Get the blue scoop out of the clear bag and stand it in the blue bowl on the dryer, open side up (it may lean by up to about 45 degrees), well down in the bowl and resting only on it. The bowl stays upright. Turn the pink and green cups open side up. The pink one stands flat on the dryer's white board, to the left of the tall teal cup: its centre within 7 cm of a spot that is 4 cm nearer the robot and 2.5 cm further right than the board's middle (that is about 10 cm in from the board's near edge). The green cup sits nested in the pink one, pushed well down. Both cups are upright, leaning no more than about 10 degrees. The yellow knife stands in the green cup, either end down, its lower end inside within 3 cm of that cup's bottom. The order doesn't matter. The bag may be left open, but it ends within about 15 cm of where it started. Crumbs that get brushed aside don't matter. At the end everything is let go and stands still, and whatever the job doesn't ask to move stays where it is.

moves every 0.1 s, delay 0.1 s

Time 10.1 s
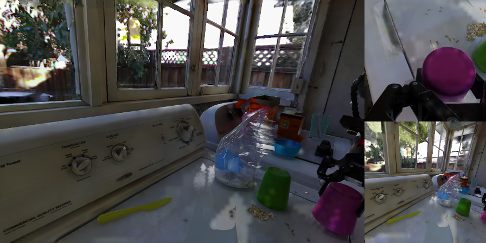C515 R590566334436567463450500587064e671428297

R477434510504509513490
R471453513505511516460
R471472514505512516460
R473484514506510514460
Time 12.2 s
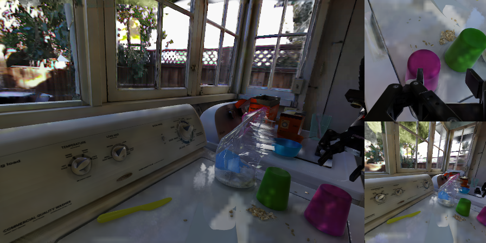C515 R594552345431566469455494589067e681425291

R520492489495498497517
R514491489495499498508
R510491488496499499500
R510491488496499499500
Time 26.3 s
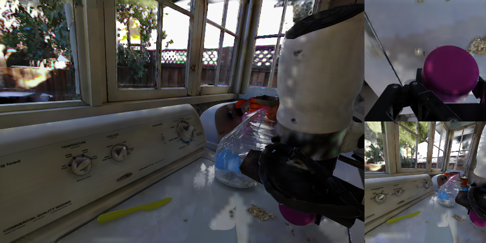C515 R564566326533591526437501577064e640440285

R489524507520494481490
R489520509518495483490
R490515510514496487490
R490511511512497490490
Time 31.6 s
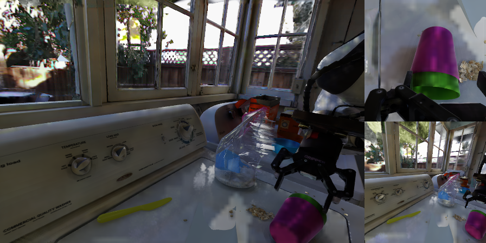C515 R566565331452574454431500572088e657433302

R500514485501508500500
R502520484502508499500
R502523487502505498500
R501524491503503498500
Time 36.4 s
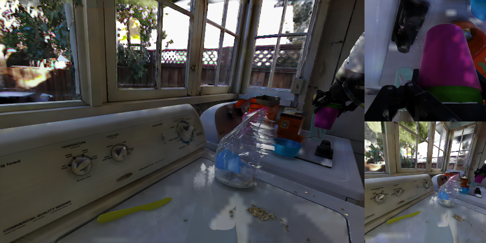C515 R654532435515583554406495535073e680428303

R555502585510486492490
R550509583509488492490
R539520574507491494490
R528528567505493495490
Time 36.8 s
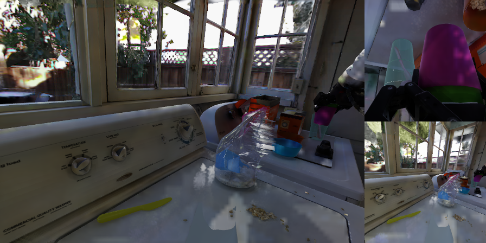C515 R670534457512576564402497521073e678435317

R517531555503496497490
R511529546502498498490
R508520535
R507511527
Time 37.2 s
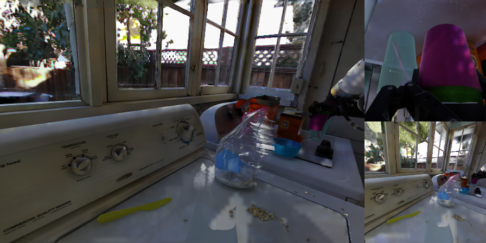C515 R674545471510574567401499517073e676444331

R507501519
R507495513
R508492509
R508492506
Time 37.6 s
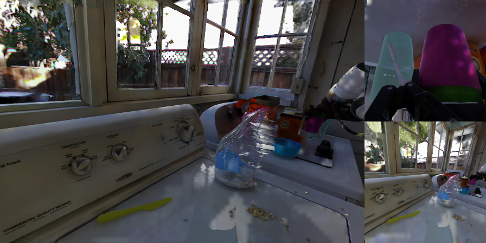C515 R674548475510573567401499517073e675449336

R508493505
R508494504
R507495504
R505496502
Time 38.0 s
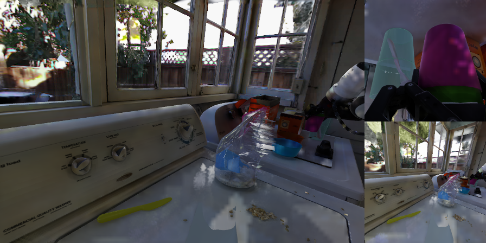C515 R675547476510573568401499516073e676449336

R503498500
hold
R500500498
R500500498
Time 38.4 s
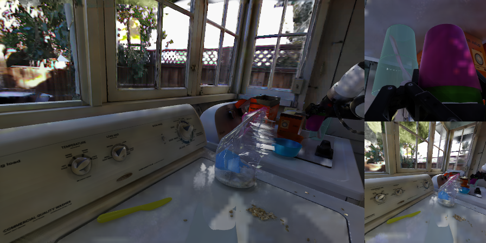C515 R676546477510572568401499516073e677449336

hold
R501499498
R501499498
R500499498
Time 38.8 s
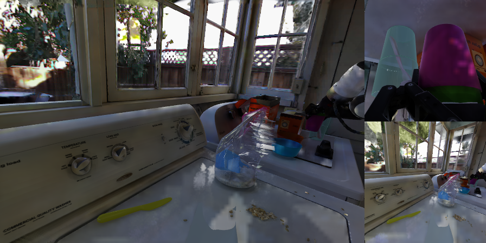C515 R676546477511573568401500516073e677449336

R500499498
R500499498
R500499498
hold
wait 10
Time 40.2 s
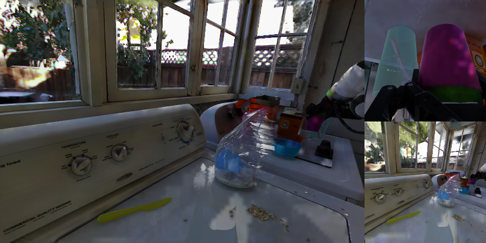C515 R676546476511573567401500516073e676449336

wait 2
R501509505499500499490
R502518509499500498490
R502528512
R501535514499499497490
R500539516
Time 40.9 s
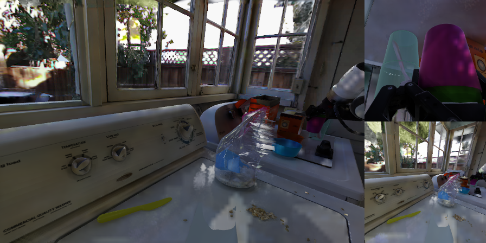C515 R677550475512574566401501517073e676450336

R498538517
R497532517
R496527517504499501490
R496521516504500501490
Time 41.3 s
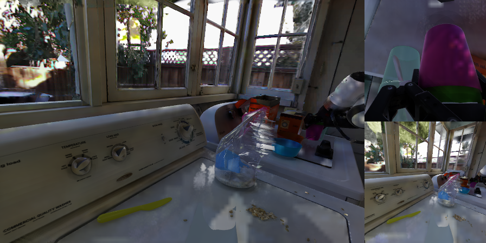C515 R678559476514575564401504516073e673454340

R496518515504500501490
R496516514503500501490
R495515514503499502490
R495511514503499502490
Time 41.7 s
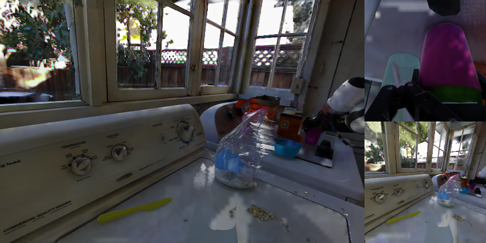C515 R678564476515575564402505517073e671457342

R496509514503499502490
R497509513503500502516
R497509512503500502516
R497509512503499502516
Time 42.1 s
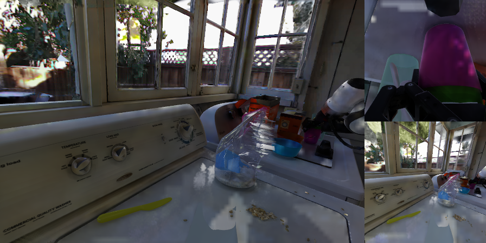C515 R677564477514575565401504517075e671458343

R497508512503499502510
R497508510
R499506508
R500503505
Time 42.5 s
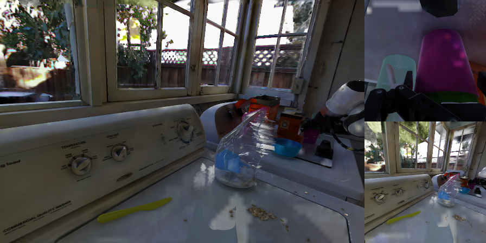C515 R676566478513574566401503516088e671460344

R501500503
R501497500
R500497499
R499497498
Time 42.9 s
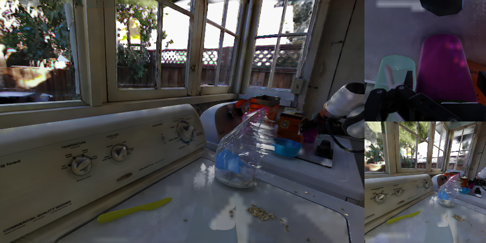C515 R677567480513573567401502516088e671462345

R499498497
R499499497
R499499497
R499499497
R499499497
R499499497
R499499497
R499499497
R500499497
R500500496
R501500496
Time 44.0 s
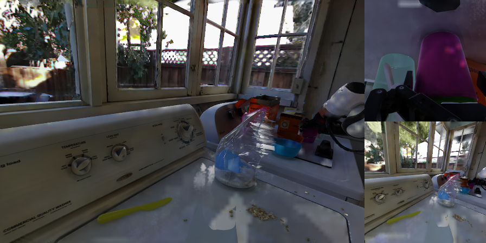C515 R676566480512573567401502516088e671462345

R501501497
hold
hold
hold
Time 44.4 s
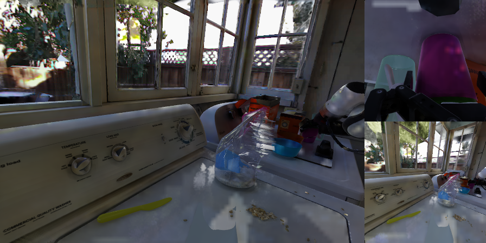C515 R677566479512573567401502516088e671461344

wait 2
R499488493
R498477486
R495462473499500499500
R493451463
R489448447495503499500
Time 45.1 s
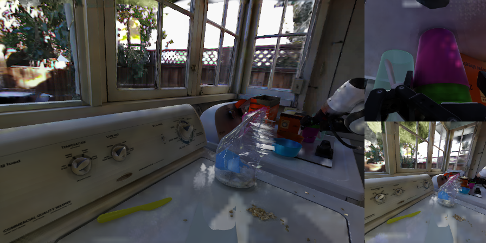C515 R675560477511573567401501516088e671456341

R485449435492505500500
R477455421487508502500
R472461412485510504500
R469466407483512506500
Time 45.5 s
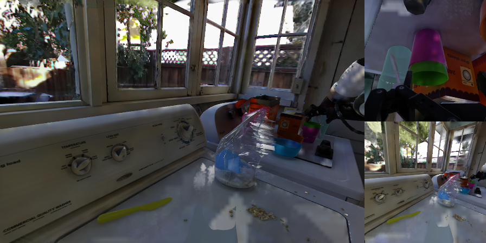C515 R668546461514578561402502520088e671442326

R467469406483514508500
R464473408484514508500
R461475411485515509500
R457479415486515509500
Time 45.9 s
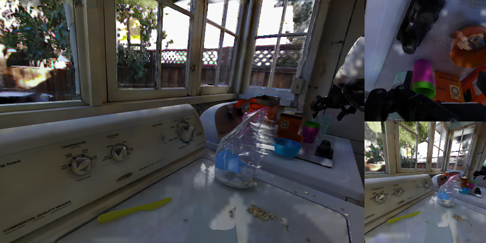C515 R658539438516587547404502528088e676430308

R454482419487515509500
R451487423488514509493
R449491427489514509493
R446495430490514509490
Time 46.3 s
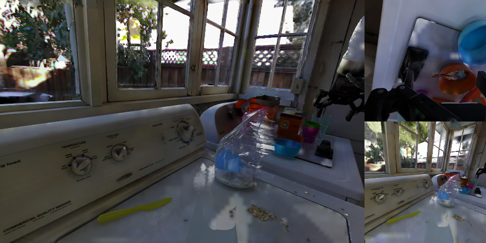C515 R640534409513595530408500539084e683425294

R444497433490515509500
R443498435490515508492
R442498436491515508500
R441498438491515508493
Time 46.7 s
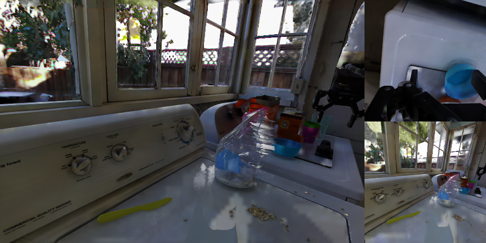C515 R622533386508598517412498548075e686424287

R440499438491515508500
R440499438490515508493
R440499439490515508500
R439498439490515508492
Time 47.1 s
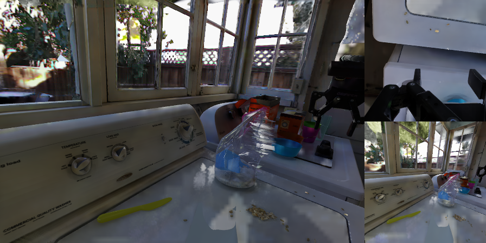C515 R603534364502600507417497556067e685424285

R438498440490515508500
R435499442490515508492
R432501444489516508500
R424504452489516508494
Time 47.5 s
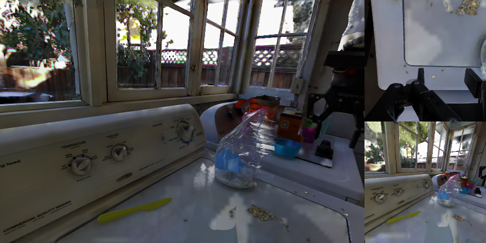C515 R586534342494600496422498563058e683424283

R415506460490517509500
R405511474490517509495
R398515484490517510500
R392520499490517509500
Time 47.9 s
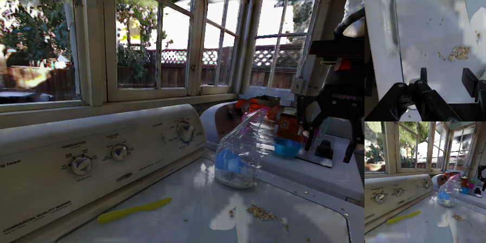C515 R565534325484598487429498571052e675425285

R388523510490517509500
R387526523491517509500
R386529532491516509500
R387530539492516509500
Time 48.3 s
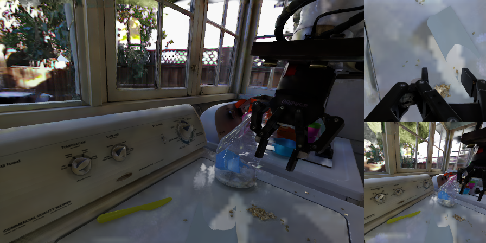C515 R539538322474595481437498578051e658431291

R387531542492516509500
R391531543493515508500
R395531542493515508500
R407535537494513507500
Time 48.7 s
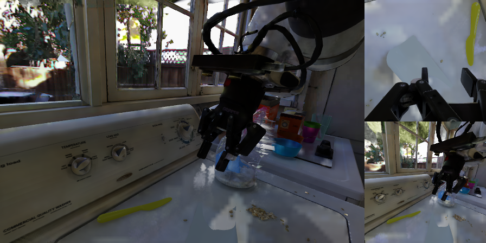C515 R512544330464591478445498583051e639444300

R418540531494512506500
R435543523495510504500
R448544517496508503500
R462538513497507502500
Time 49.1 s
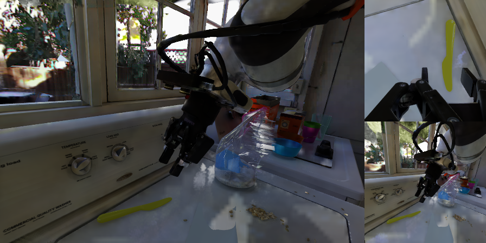C515 R495551335458588477450499587051e627458305

R471531510498506501500
R479521510498506501500
R484514509499506501500
R488511509499506500500
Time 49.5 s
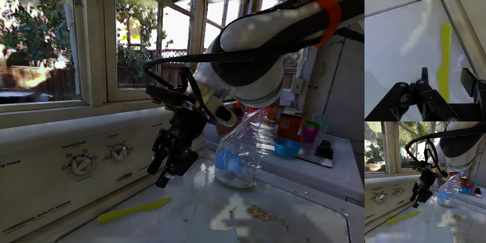C515 R488559336457587476451499587051e621468307

R490510508499506500500
R491511508499506500500
R492513508499506499500
R493512508499505499500
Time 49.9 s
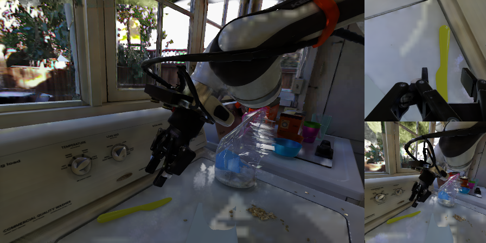C515 R487559337456587476452500588051e621469307

R494509507500503500500
R496505505
R497500503
R499497502
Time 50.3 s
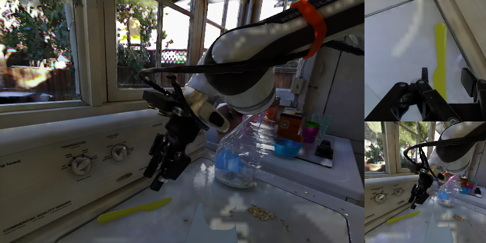C515 R485562338456587477455501589051e619473308

R500496500
R502498500
R503500500
R503500500
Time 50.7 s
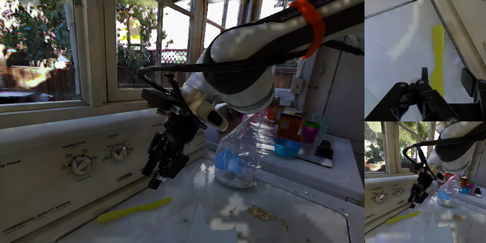C515 R484562339455587478455500589051e619473307

R503500499
R503500499
R503500499
R502511498
R501522497
R500531497
R498534498
R497527498
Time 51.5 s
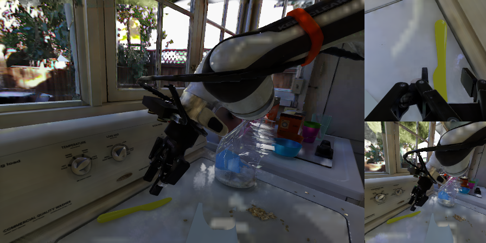C515 R485567338456587478456501590051e618475307

R497523499
R496518499
R495514500
R495512500
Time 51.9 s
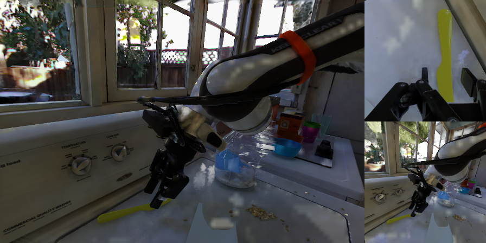C515 R486574338457587478457501590051e617478307

R494511499
R494508499
R493509499500498502500
R493509499500498502500
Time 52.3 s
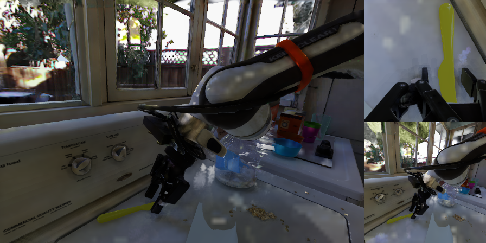C515 R486577338457588478457501590051e617479308

R492508499500498502500
R492508500500498503500
R492508500500498503500
R493507500500498502500
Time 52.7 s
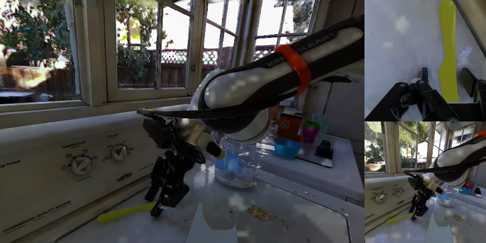C515 R486579338457588478457501590051e616480308

R493507500500497502500
R494507499500497502460
R494507499500497502460
R495507499500497502460
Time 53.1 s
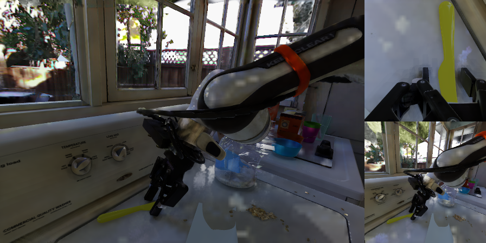C515 R486578338456587478457501590044e616480308

R495509499500497501461
R497509500500498501470
R498510500500498501477
R499510500500498500477
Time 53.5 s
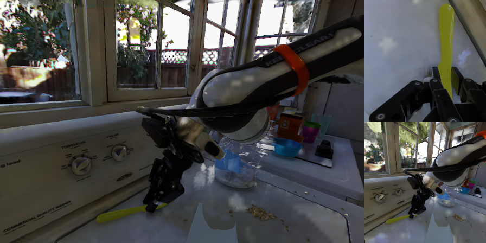C515 R485578338455587478457500590023e616481308

R500510500500499500477
R500510500
R500510500
R500510500
R501510499
R501510499
R501510499
R501510499
R501510499
R501510499
R501510499
R501510499
R501510499
R503496499
R505482498
R515463495500498499490
R524443492501497498490
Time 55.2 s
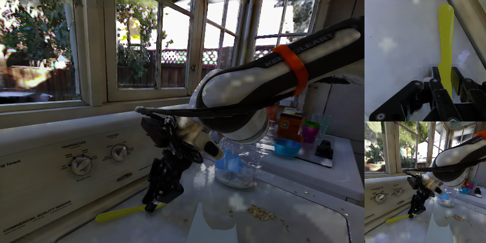C515 R484577338455587478456500590023e616480307

R546432484502495495490
R567429477503493492490
R589435470505491489490
R604443467507490487490
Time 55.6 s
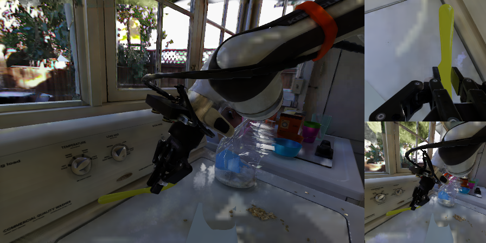C515 R489562335456587478453499588023e622467305

R612449465508489486490
R616451464508489485490
R618452469509489486490
R618452474509489486490
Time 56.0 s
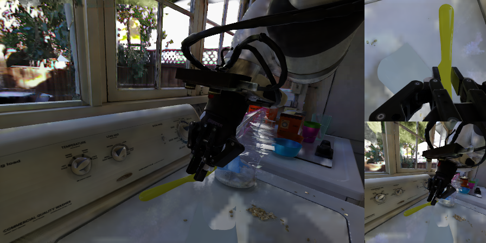C515 R512548327468593480444498583023e637445298

R618453484510489487490
R617454493510490487490
R615458507511490487490
R612461517512490488490
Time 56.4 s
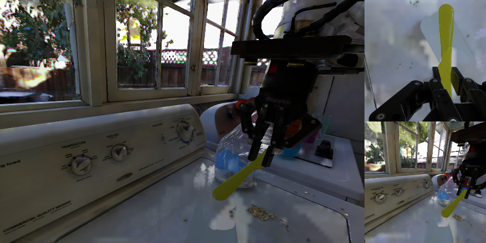C515 R540536323481597486435499576023e657431290

R607465531513489489490
R602469541513489489490
R595474552513489490490
R589478559513489491490
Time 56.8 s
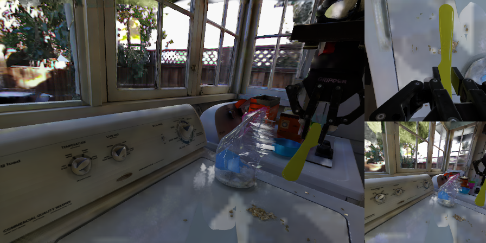C515 R564527330492600495428498569023e673425286

R584482564513489491490
R580483567513489491490
R578484567513489491490
R576483567513489491490
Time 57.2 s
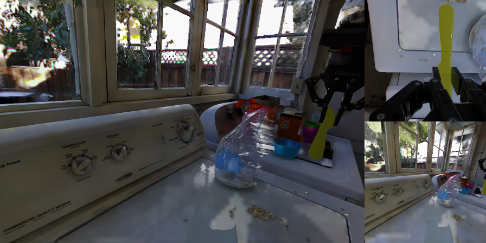C515 R588523353501600508420496560023e685424284

R575483567513489491490
R574482567513489491490
R572482567513489492490
R570482568513488493490
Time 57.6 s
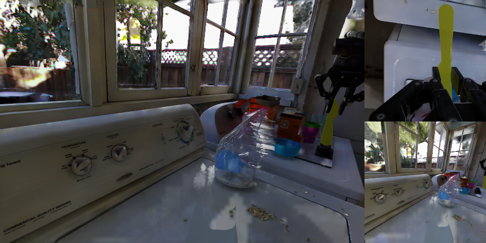C515 R609519374509598520415497552023e690424283

R568483569513488493490
R567483570513489493490
R565484571513489493490
R562485573512489494490
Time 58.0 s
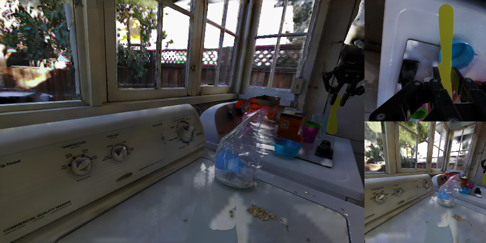C515 R628515396513594532410498543023e692424284

R559486576511489494490
R556487580511490493490
R553486585511491493490
R550487588510491493490
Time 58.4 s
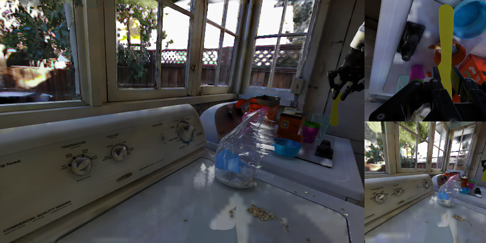C515 R644513414512590541406497535023e692424286

R548487591510492493490
R545488592508492494490
R543489593508493495490
R542489595508493495490
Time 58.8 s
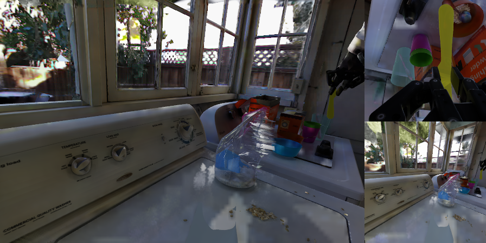C515 R661510441512585551404497526023e685426298

R540490593507493495490
R538491591507493495490
R531499582506494495490
R524507574505494496490
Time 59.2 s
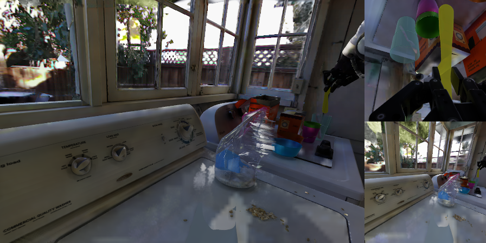C515 R674508465510582557402498521023e677433313

R515515559504496497490
R509520548503497498490
R504516535502497499490
R500511526502497499490
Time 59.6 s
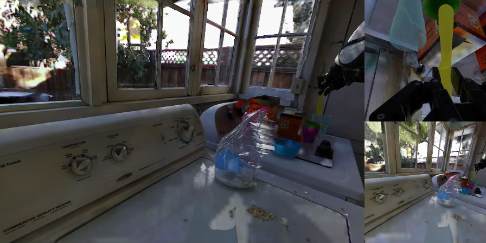C515 R680514480511580559402500518023e674441326

R499501517
R499495511
R499492507
R499491505
